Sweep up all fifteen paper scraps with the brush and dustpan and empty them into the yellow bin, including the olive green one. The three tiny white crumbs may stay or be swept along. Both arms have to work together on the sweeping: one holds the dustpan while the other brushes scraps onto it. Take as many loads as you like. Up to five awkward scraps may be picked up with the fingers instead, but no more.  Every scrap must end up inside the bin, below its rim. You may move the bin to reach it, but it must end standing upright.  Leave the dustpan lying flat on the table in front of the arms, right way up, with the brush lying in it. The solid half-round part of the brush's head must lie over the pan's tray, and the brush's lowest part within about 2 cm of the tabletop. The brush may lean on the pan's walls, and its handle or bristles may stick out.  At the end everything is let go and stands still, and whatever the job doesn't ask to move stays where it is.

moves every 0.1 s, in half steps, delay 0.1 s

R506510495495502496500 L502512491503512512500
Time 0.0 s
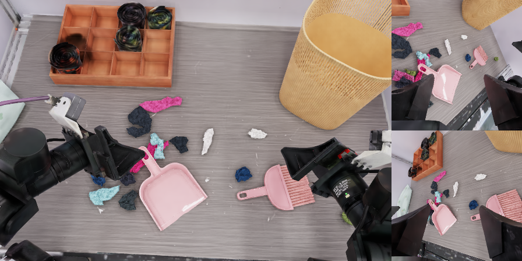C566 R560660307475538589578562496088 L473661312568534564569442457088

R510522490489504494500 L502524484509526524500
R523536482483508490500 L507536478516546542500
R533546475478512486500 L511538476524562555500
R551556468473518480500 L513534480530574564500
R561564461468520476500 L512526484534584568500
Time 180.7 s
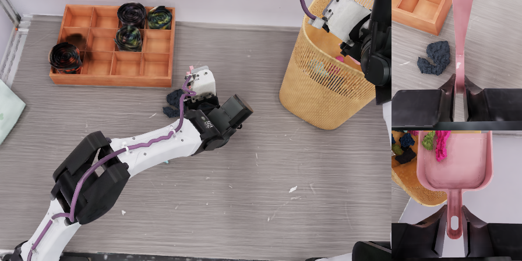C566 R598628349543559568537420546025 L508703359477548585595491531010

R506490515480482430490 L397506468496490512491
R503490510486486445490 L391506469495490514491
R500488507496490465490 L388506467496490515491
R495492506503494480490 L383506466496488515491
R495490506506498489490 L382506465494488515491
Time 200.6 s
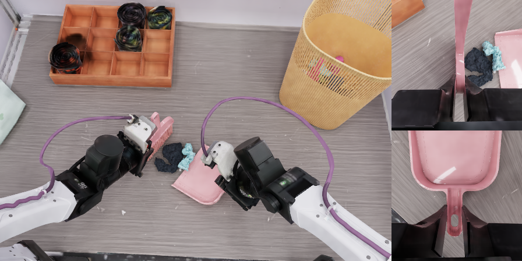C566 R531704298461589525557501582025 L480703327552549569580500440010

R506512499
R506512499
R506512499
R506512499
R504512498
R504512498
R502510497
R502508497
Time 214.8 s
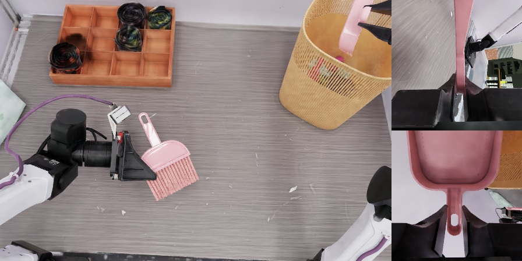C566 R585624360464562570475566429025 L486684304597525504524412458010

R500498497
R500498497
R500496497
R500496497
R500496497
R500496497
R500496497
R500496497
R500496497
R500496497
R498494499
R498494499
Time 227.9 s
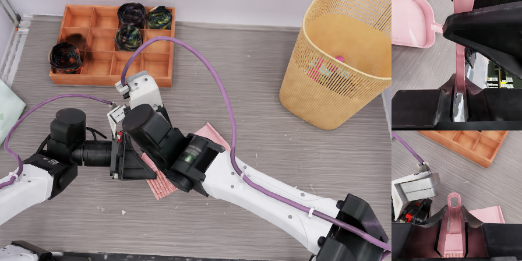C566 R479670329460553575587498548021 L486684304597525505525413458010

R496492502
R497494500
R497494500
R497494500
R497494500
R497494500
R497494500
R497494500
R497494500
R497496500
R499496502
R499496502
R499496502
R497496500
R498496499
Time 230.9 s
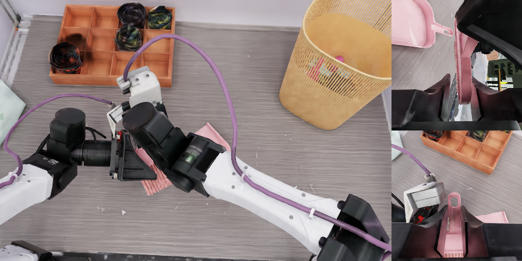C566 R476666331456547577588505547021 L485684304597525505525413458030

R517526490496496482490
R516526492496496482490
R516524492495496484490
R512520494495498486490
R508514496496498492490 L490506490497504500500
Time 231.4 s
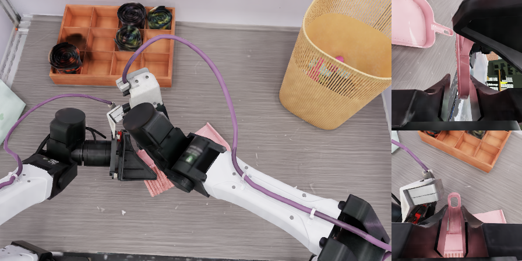C566 R478668330458550576588501548021 L485684304597525505525413458030

R502508497 L479508477494508501500
L461502471494510501500
L444498468496510499500
R496498502 L433492473496508499500
R496498502 L432488474497508498500
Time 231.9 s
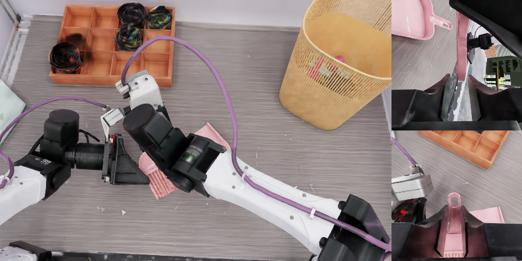C566 R479669329459552575587499549021 L480684301597526502524412459030

R509526492487494490490 L435482477500506497500
R519554481474486478490 L437472481502506497500
R543588482451478461490 L436478485506504502500
R560610490434474451490 L437484488506504509500
R575632506420472443490 L428496494514504528500
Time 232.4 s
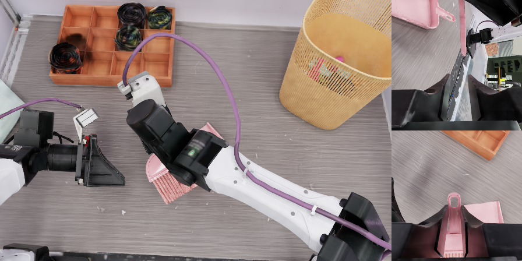C566 R482674329460564566584498554021 L467682300596528504527413458030

R592650506409470438490 L421504496524502545500
R587650517416474445490 L406498505541500565540
R578636526426478455490 L397492511554500578540
R547620530455488474490 L391478516562498584540
R518604536478494489490 L387474521564498585519
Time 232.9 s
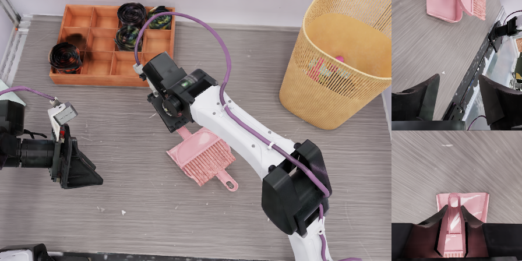C566 R495696342478593530579499562021 L453679303584551516550437441071

R505592514489498494490 L394474519557496577515
R492582504 L400472518549496571505
R495576494494498498490 L418474514540496557500
R505576484491498496490 L432472512533496547500
R508570479488498493490 L454478508520496530500
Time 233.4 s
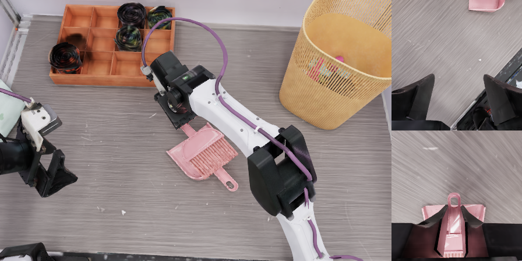C566 R497707346480594526579500562021 L438673307559569542567486427087

R509562477488498493490 L471480506511496518500
R507552480489500492490 L481486506506498509500
R509546482490500493490 L485490504502498507500
R508542483490500493490 L486490505501498506500
R506540482489500494490 L488490503501498506500
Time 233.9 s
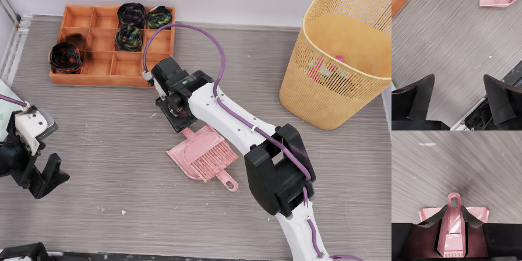C566 R498711345481595525579500562021 L435671307553570547569497427087

R506540482489500494490 L489490504
R506540482490500493490 L489490504
R508536483492500494490 L489492504
R505526486494498495490 L493498502
R502510491 L496502499
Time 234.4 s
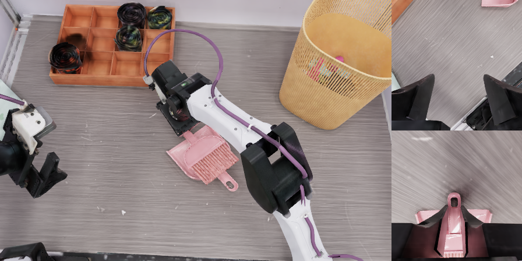C566 R499715344483596521579500562021 L434669307552570549569499428087

R496498499
R496494499
R496496499
R496494499
R496496499
R497496500
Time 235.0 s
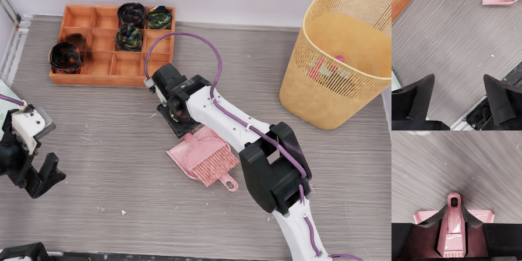C566 R499716343484597520578500562021 L433670307551571548569499428087

R499496502
R500496503
R502496504
R500496503
R500496503
R500496503
R500496503
R500496503
R500496503
R500496503
R500496503500502500524
R500496503500502500524
R500496503500502500522
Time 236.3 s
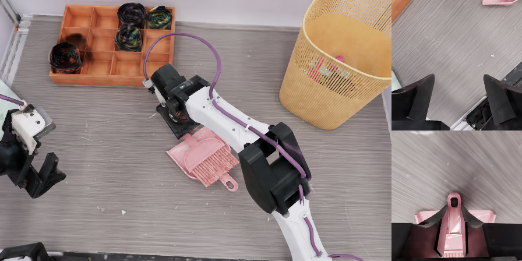C566 R498716343483597520578500563031 L433670307551571548569499428087

R500496503
hold
hold
R504502498
R514492485494500495500
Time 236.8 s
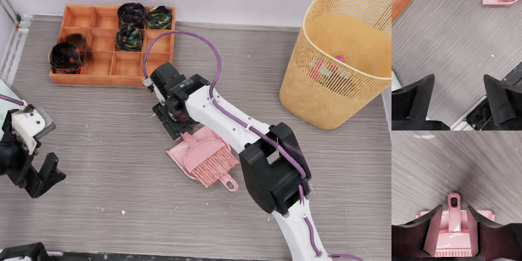C566 R498715343483596521578500563044 L433670307551571548569499428087

R522478474490500493500
R523448469490500493500
R521420468494498495500
R518382486504496505500
R514354501512496514500
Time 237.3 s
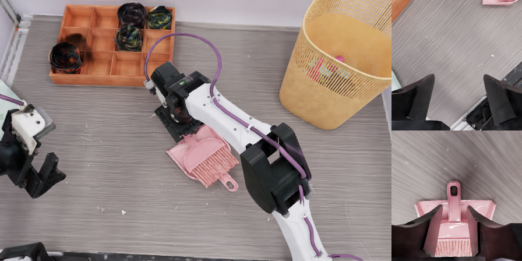C566 R501713339488598515578500563044 L433670307551571548569499428087

R547342497522494524511
R577344490529494529511
R617364463528496526540
R629380451527498525534
R623400442528496523525
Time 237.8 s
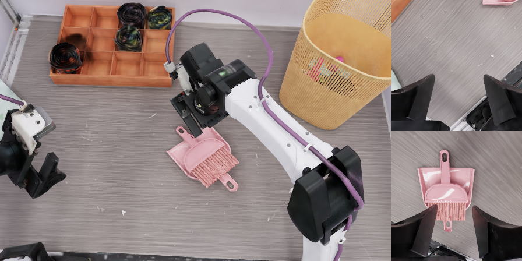C566 R515687335477594525578503562074 L433670307551571548569499428087

R618416435528494523500
R614428430529496521500
R611432431531498523500
R593444442529500519500
R576456452526502515500
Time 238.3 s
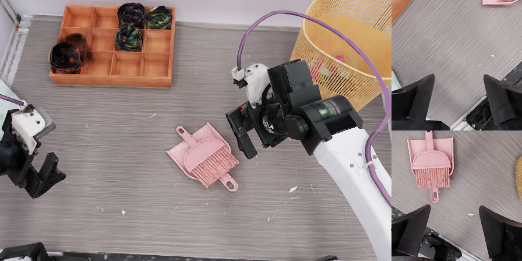C566 R542669321467585541581503558087 L433670307551571548569499428087

R550478470518502509500
R534496478511504506500
R514508488
R505514494
R497514498
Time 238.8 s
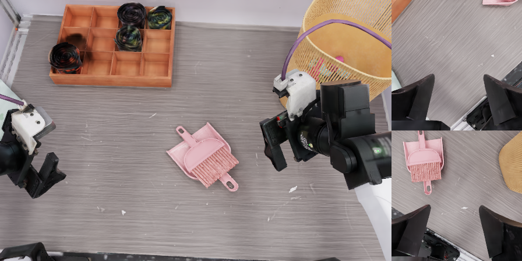C566 R552663316466578552584500554087 L433670307551571548569499428087

R496512499
R496512499
R496512499
R497508500
R498500503
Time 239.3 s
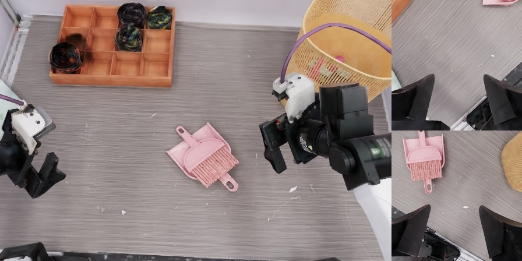C566 R552665315466579550584502554087 L433670307551571548569499428087

R498494506506498502500
R498494506
R499498504
hold
hold
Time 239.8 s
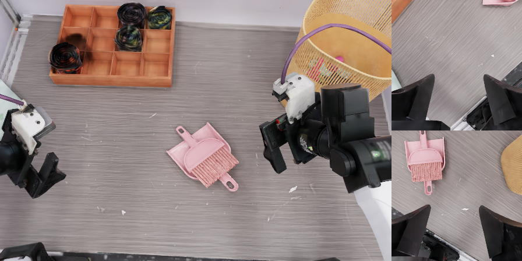C566 R552664316464577552583501555087 L433670307551571548569499428087

hold
hold
hold
hold
hold
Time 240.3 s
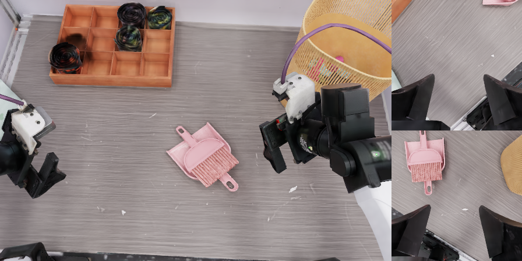C566 R552664316464577552583501555087 L433670307551571548569499428087

hold
hold
hold
hold
hold
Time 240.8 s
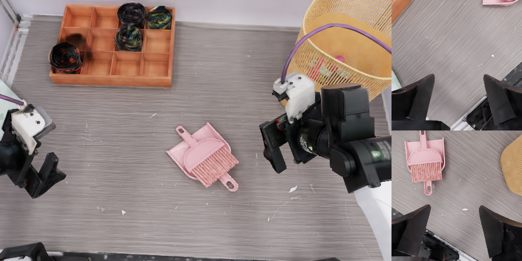C566 R552664316464577552583501555087 L433670307551571548569499428087

hold
hold
hold
hold
hold
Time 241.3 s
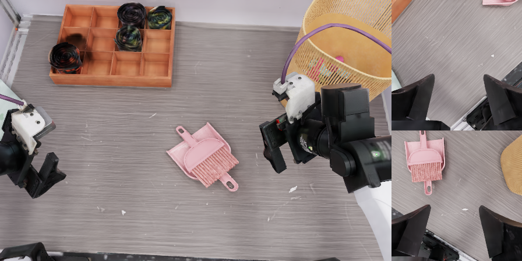C566 R552664316464577552583501555087 L433670307551571548569499428087

done
